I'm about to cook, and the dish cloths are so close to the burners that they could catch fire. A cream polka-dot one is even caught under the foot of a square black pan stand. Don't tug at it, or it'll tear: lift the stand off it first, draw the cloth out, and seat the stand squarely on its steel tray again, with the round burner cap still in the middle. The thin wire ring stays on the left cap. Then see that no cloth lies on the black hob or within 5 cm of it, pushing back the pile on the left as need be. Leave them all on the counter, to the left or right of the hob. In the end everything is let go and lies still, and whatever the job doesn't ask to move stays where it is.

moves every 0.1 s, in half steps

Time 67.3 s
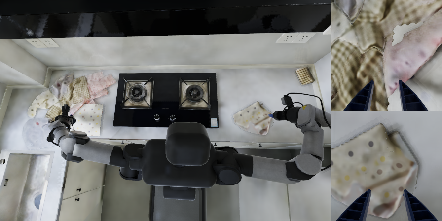C573 R647768323491596528600508505044e621689248 L299787333460573556590544506034e376697271

L508468501502500502500
L516436501503498504500
L527424511506498501500
L543436523508502497500
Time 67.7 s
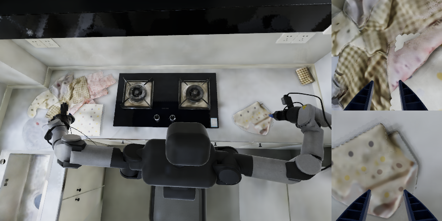C573 R647768323491596528600508505044e621689248 L304777334460571557589544507034e377688265

L556454530506502491500
L558468528504502487500
L562478527499502484500e521450527
L566478526499502484500e524450530
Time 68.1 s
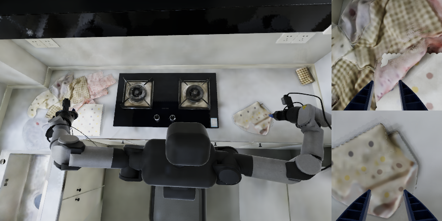C573 R647768323491596528600508505044e621689248 L313771339465571561592538508034e378681263

L575480533501504484500e526452528
L578482534501506486500
L564484527502502487500
L563478531504502487500
